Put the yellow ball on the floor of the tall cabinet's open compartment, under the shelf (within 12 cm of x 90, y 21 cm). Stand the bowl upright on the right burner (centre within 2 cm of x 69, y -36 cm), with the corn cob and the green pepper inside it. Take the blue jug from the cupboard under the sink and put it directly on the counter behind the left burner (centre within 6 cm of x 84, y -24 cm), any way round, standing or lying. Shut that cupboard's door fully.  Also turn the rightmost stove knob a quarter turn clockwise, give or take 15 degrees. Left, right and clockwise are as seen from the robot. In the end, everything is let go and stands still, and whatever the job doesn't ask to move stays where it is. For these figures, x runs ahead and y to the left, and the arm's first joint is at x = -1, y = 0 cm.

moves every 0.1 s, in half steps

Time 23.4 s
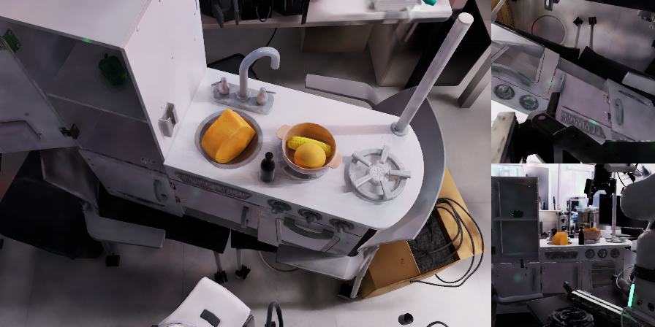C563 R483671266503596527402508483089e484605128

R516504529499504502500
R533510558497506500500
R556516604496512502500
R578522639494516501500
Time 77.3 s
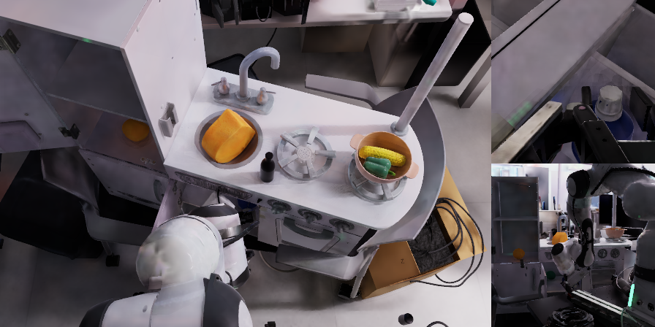C563 R500789353549576542415553502040e473647261

R497506500499498502461
R500500500500500500461
R500500500500500500464
R500498500500500500474
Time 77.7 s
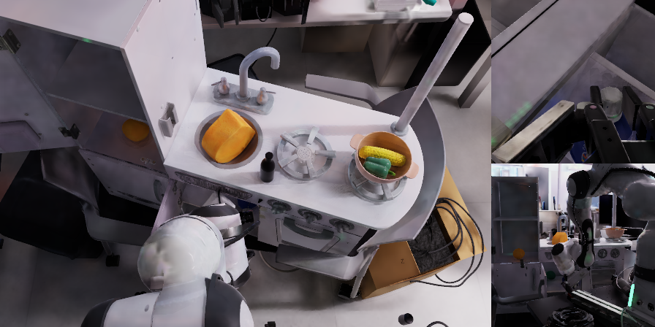C563 R500789353548576542415553502025e474647261

R498498499500500500476
R498498499500500500476
R489474485499502502476
R479448471
R460426432498516516490
R446408393495528528490
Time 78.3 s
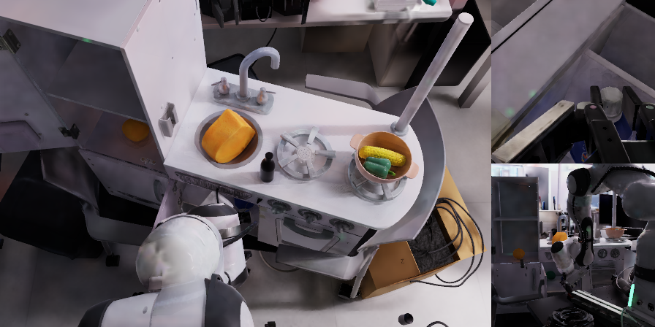C563 R497787351546579541413549504025e474643260

R439398358494540540490
R436394337491546547490
R441392328491550550490
R446390327490552552490
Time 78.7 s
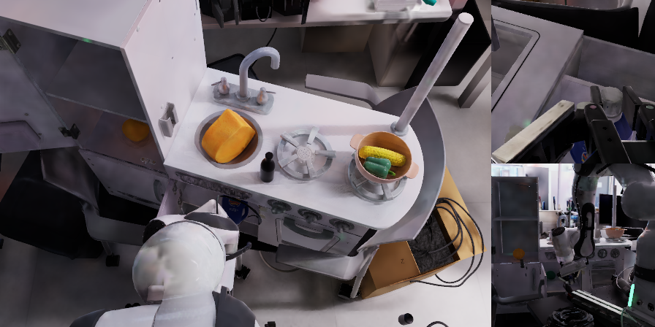C563 R486776335533590530406527522025e478626253

R453378332490554552490
R458368338491552550490
R481346357493544537490
R504328373496536527490
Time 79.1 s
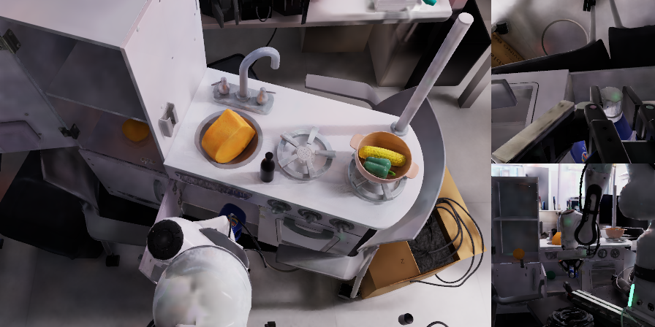C563 R479759320515597521411503546025e486608239

R528316395500528510490
R546314408501520498490
R558316414501518488490
R559320417500516486490
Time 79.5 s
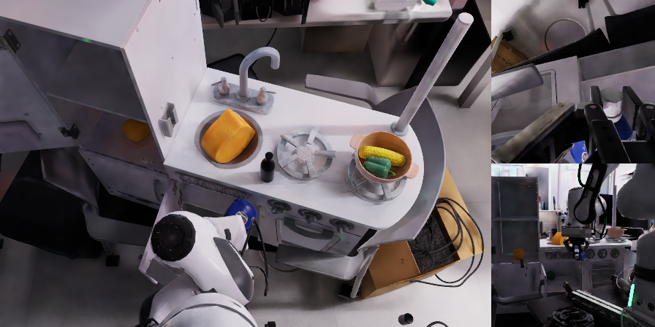C563 R483736315512597523416497554025e489594220

R562324426500516486490
R563328432500514486490
R569334451502514487490
R575340467501514488490
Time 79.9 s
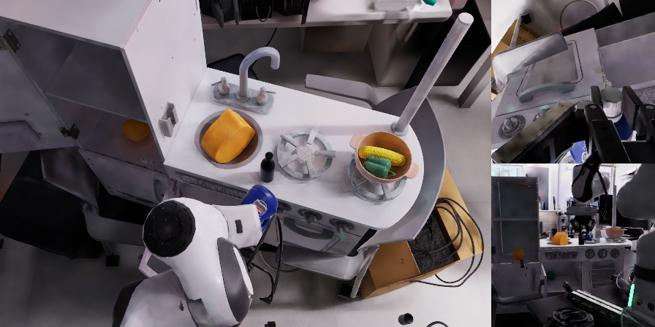C563 R494707312519595526420500560025e483585196

R583356493503514490490
R591366520501514491490
R593386551500514493490
R593404576498514496490
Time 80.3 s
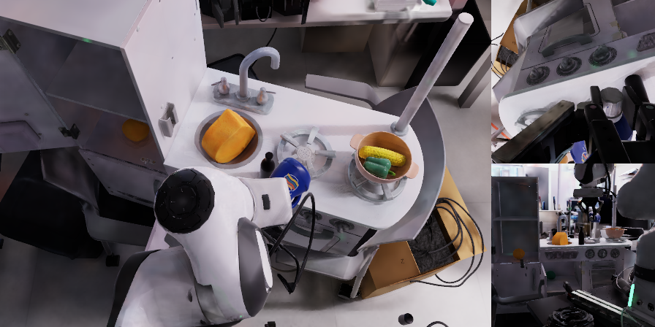C563 R507685317526592529424501565025e482584189

R586430603495512497490
R583454625494510498490
R572482647493508500490
R565502661491506499490
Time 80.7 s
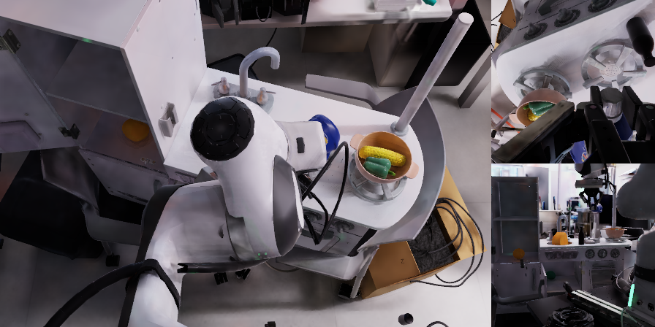C563 R518675335527591530426500567025e487587201

R558520671491504499490
R552530676492504497490
R549540677491504496490
R547546676492504494490
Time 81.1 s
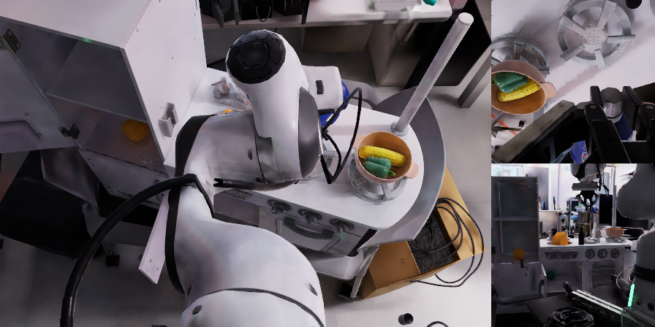C563 R526678359526592529427499568025e494596223

R539570663492504494490
R534594649493504493490
R525618613493502493490
R518632582491502491490
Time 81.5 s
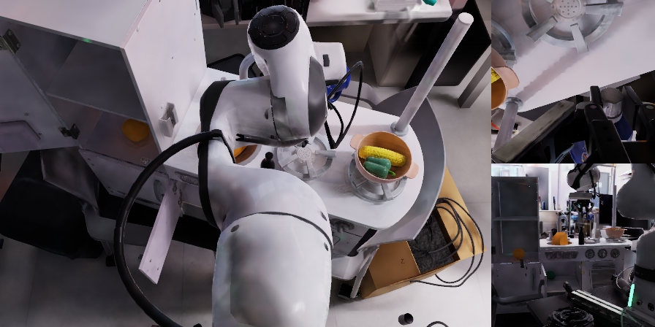C563 R531691379524593528427498568025e499613242

R512628552493502490490
R507618535495502489490
R501598526500502490490
R500586517500504490490
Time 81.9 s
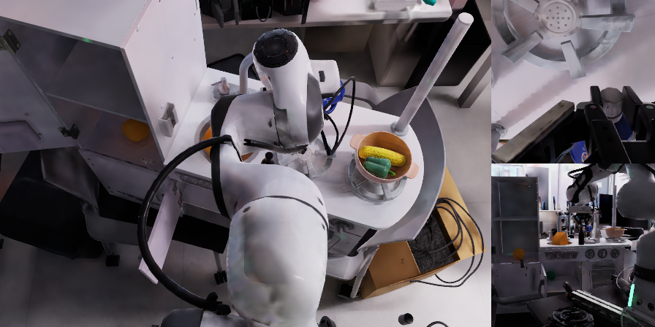C563 R532710384524593526426500567025e500624250

R501570513500504490490
R497560510500506490490
R497544510501506491490
R497534508501506491490
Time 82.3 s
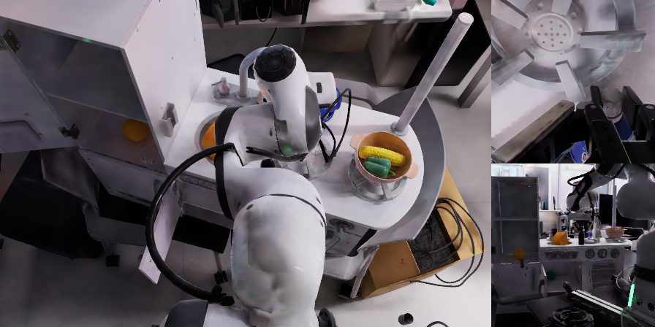C563 R533719385524593526426500567025e501629253

R497520505501506491490
R496510502500506490490
R494504501500504490490
R496504499499504492490
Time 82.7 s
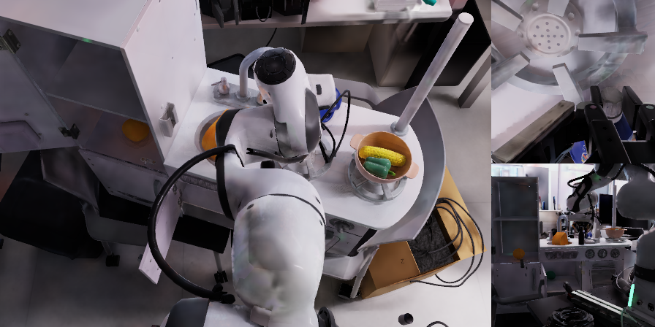C563 R533721386525593527426500567025e501630254

R496504499499504492490
R496504499499506492490
R494504498499506492490
R494504498499504494490
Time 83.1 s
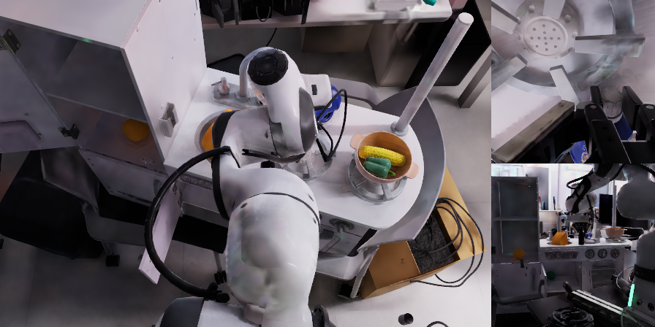C563 R532721386528592527427502568025e500630254

hold
R503500495
R506498495
R505498496
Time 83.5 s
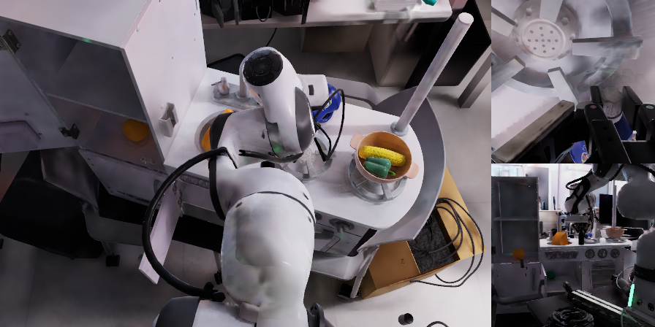C563 R532721386529592526428503569025e499631254

R502498497
hold
hold
hold
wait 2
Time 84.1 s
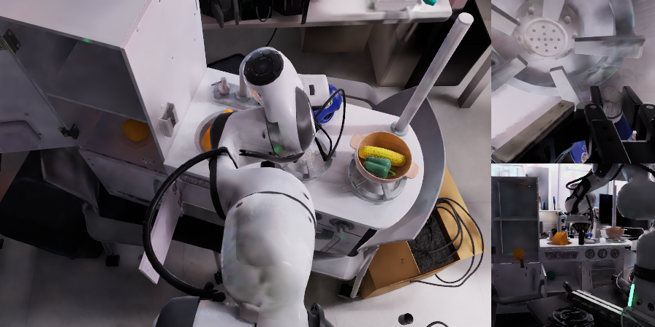C563 R532721386529592526428504569025e499631254

hold
hold
R496500499
R496500499
hold
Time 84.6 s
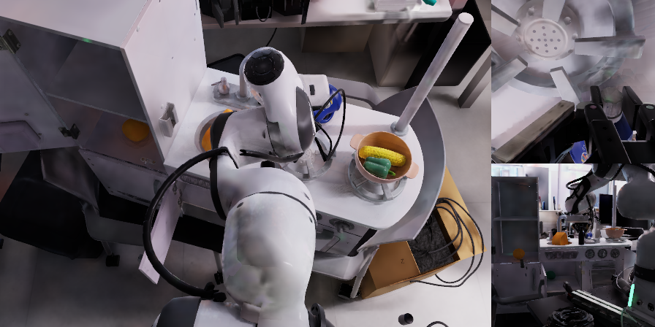C563 R532721386529592526428503569025e499631254

hold
hold
hold
R500496497500500500514
R500494497500500500511
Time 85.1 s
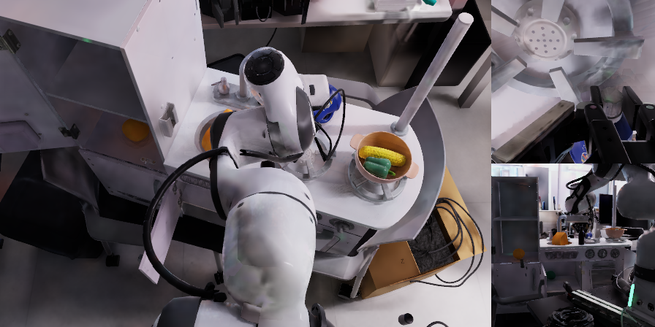C563 R532721386529592526428503569028e499631254

R500490497500500500511
R500488497
R500456497
R500426497
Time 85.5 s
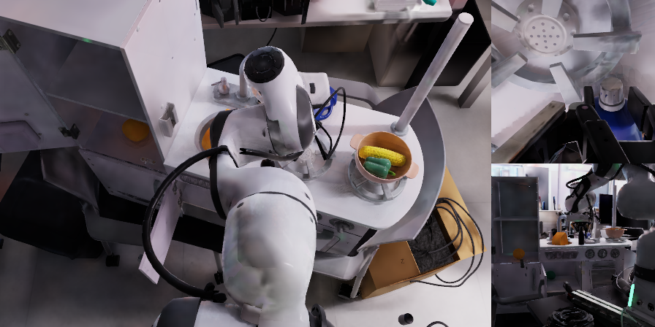C563 R532719386529592526428503569036e499629254

R494384488500498500493
R488354479499498502493
R464356443497498500495
R444370414
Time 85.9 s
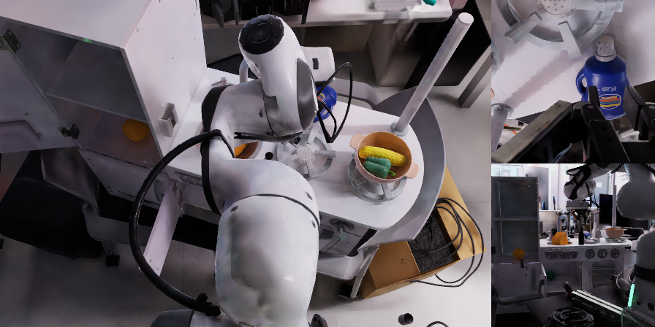C563 R531698385530591527428503569028e498621249

R420400382496498502489
R405424357496502502489
R388456347494510501491
R377480344493516500500
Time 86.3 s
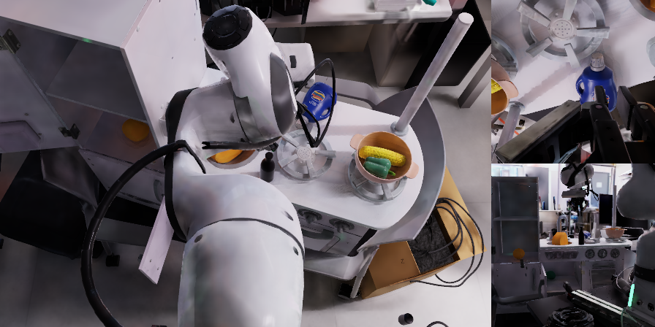C563 R517685371530592525428504569017e493605236

R366512354492522497491
R363534368492524494492
R365548382492528494494
R367552394493528493500
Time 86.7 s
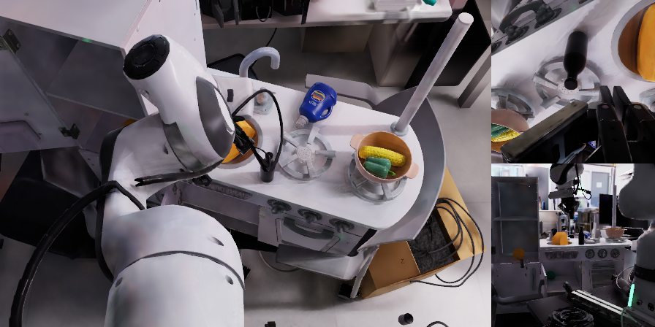C563 R495689353534593517436510576009e485597227

R371552401491526491492
R373552410490524490492
R374556418483516486494
R374562428478506482500
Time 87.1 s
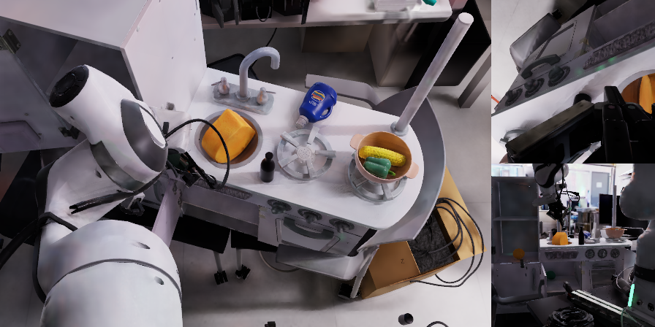C563 R474697339540592505443520580000e477597226

R376576444469492478500
R375588458464482475500
R385594480460472474500e416588588
R391596494455466473500
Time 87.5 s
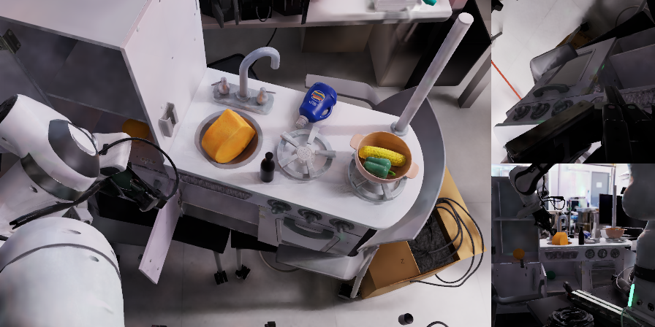C563 R455707328551585493439542568000e468604233

R403592505452460474500
R411590511452458474500
R415588513451458475500
R413588512450456474500
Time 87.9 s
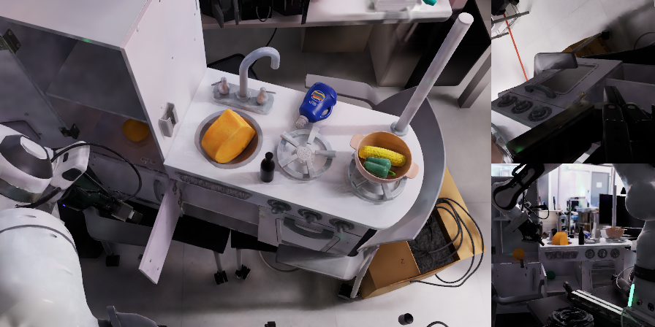C563 R443717325563576486435562544000e458616242

R414602510450456474500
R414618508451456475500
R443646508462466481500
R473666508473476486500
